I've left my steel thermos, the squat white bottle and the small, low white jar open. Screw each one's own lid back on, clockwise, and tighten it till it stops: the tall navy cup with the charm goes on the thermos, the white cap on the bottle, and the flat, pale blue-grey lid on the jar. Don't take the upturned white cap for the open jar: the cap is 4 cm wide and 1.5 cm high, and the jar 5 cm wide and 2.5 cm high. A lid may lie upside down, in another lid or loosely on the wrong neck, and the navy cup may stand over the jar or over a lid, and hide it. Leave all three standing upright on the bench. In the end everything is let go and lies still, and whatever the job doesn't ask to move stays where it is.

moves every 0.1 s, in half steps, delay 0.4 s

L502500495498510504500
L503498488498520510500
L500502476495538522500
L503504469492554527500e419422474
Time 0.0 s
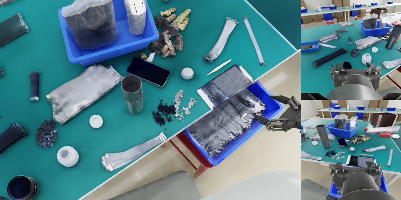C568 R591723334443558559571499570090e606702207 L409722261492560579599500510089e459676125

L498508466490564533500e401422486
L497510468488570536500
L493512477487572538500
L490512484490574537500
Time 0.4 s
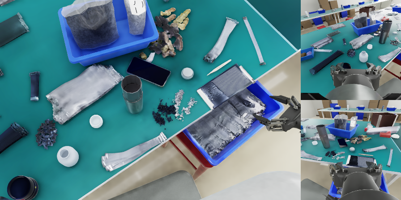C568 R591723334443558559571499570090e606702207 L411721258503561579599511488089e453670123

L488512492490574537500
L484516497490572537500
L484516506492574538500
L481518509490574537500
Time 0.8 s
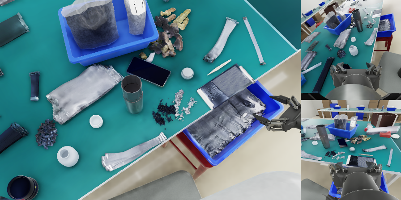C568 R591723334443558559571499570090e606702207 L412723253527572564567534434089e429656126

L481518518490574537500
L479522521490574537500
L477524527491574535500
L475526530491574535500
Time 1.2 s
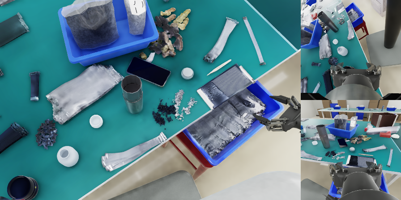C568 R591723334443558559571499570090e606702207 L409726253535584541511540409089e408649138

L473528540490574537500
L472530547490574537500
L471530549490568533500
L471532544491562529500
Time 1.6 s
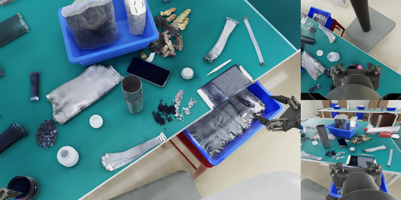C568 R591723334443558559571499570090e606702207 L404731258526595517451528417089e390640158

L478524534493544521500
L484516521494526513500
L486508511499512508500
L494502499
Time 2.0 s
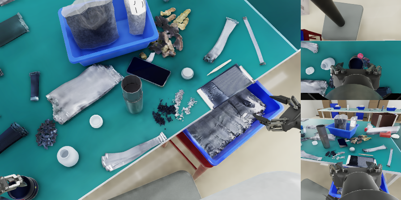C568 R591723334443558559571499570090e606702207 L398737269506600504412507453089e380630181

L500500500
hold
hold
L500508500
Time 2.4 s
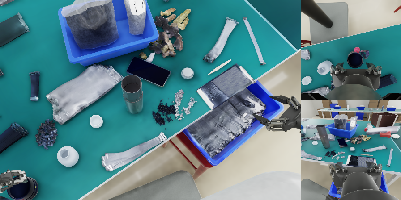C568 R591723334443558559571499570090e606702207 L396739271500600501407500463089e378624192

L500516500
L498534499
L496546500e499484541
L495554498e499482550
L490554498
L493548497
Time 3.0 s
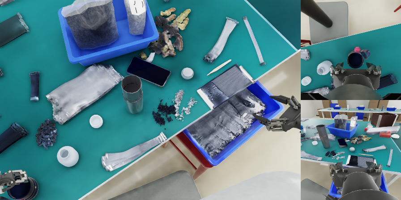C568 R591723334443558559571499570090e606702207 L396742272500600502407500463089e378624194

L495540496
L496524498e502488534
L498514499e504480530
L496504500499500502460
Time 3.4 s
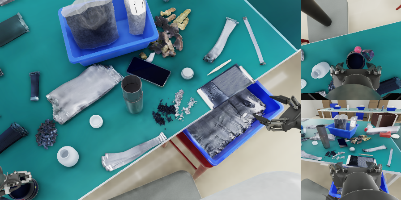C568 R591723334443558559571499570090e606702207 L395752272500600502407501463089e378622201

L496500498498500499460
L497498501500500500460
L497500503500500500460
L499500502500500500460
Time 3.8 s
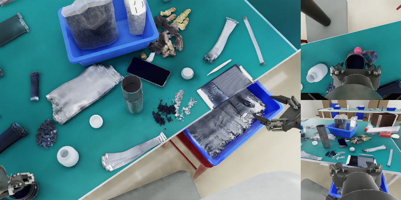C568 R591723334443558559571499570090e606702207 L395756272500600501407500463079e378621206

L500500500500500500460
hold
hold
hold
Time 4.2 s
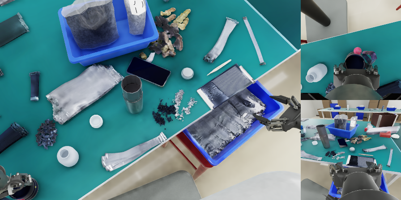C568 R591723334443558559571499570090e606702207 L395756272500600501407500463073e378620207

hold
L500490500
L500480500
L504458502501496498490
L509442500500494496490e505462478
L529430500503482484490e508460464
L544426496504470476490
L567430497506456463490
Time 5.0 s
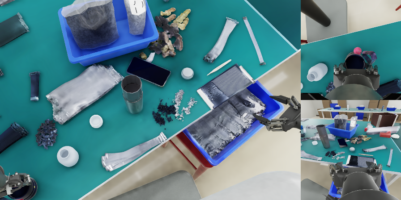C568 R591723334443558559571499570090e606702207 L395752271500600500408500462073e379618203

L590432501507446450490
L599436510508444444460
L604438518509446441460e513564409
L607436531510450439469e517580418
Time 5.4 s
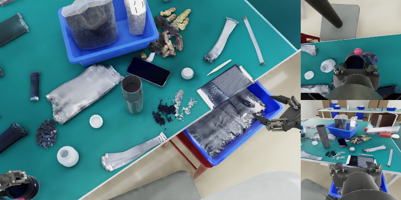C568 R591723334443558559571499570090e606702207 L405738271519598505420518442063e380617192

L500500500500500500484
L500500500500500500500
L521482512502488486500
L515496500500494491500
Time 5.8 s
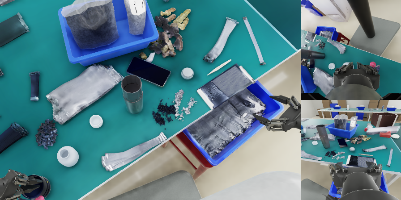C568 R591723334443558559571499570090e606702207 L427724275553581525465548420000e381625176

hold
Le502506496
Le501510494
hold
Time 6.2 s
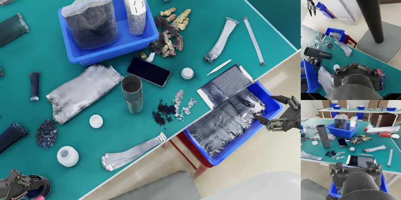C568 R591723334443558559571499570090e606702207 L428724274554581525464548420000e382628173

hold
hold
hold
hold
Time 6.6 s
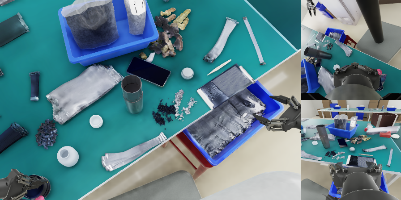C568 R591723334443558559571499570090e606702207 L427724275553581524464548420000e382629173

hold
L487504509499504506540
L471506520499508513540
L439514532495522531540
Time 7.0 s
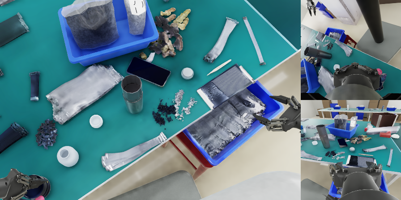C568 R591723334443558559571499570090e606702207 L427724275553581524464548420000e382627175

L415526536492534542540
L413536527492548551540
L421550506491554558537
L455554478493554550522
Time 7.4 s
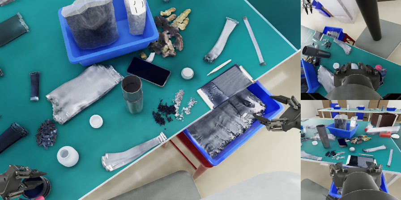C568 R591723334443558559571499570090e606702207 L421726278546587519454542422040e381619185

L485556456495552540510
L509546451496538524500
L519532458496526514500e505488524
L512514479498514505500e507484519
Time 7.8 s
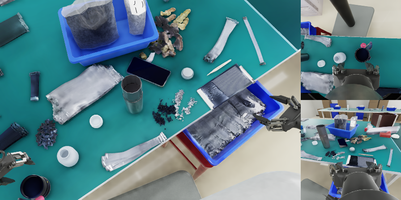C568 R591723334443558559571499570090e606702207 L404735281512599504417512445087e381608204

L507504490
hold
hold
hold
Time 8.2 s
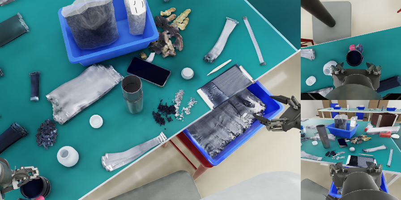C568 R591723334443558559571499570090e606702207 L405741274500600501408500462089e381607209

L500510500
L500520500
L501542498
L502556501
L502556496e503516543
L501548498e504514539
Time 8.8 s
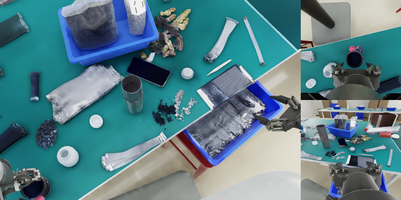C568 R591723334443558559571499570090e606702207 L405743273500600501407500463089e382607211

L497534497
L500520496
L501508503502500501460
L501502503502500501460
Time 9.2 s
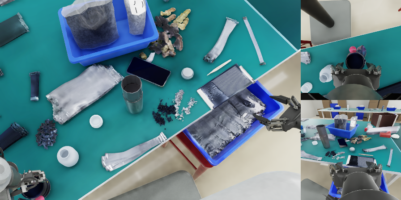C568 R591723334443558559571499570090e606702207 L405753273500600501407501463089e382611217

L502500501500500500460
L503500499500500500460
L503500499500500500460
L503500499500500500460
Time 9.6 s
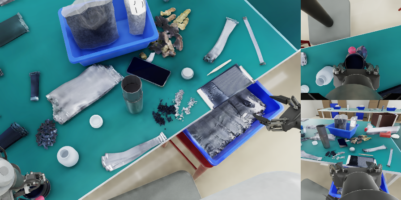C568 R591723334443558559571499570090e606702207 L405756273499600501407500463073e382612220

hold
hold
hold
hold
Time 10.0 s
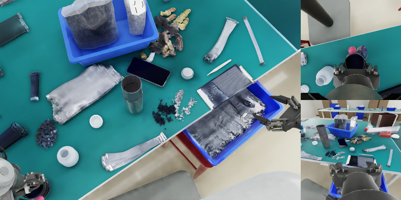C568 R591723334443558559571499570090e606701206 L405756273499600501407500463073e382612219

R514496504502504490500 L500490500
R528492506503508479500 L500480500
R555482510507516461500e532458464 L503458503499498497490
R575476514510520445500e535452457 L507444503497496497490
R581462515512520429500 L525432518492484490490
R584444523519522423500 L544428524486472483490
R568422529523516425500 L561424550481460474490
R558412531525512426500 L577424557474452464490e535458573
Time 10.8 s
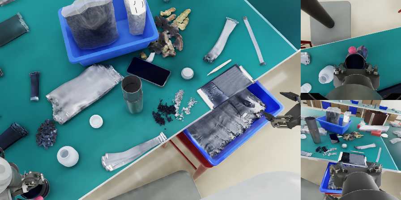C568 R603720337468567567576476561090e609697202 L406749273501600500408501461073e383609218

R538396537530508424500e505498502 L581424568472450461490e535472577
R520392538531504426500e496510509 L581426568470450460490
R497382540533498432500 L583428568469452457490
R484378541533494432500 L581428568470454456490e501538538
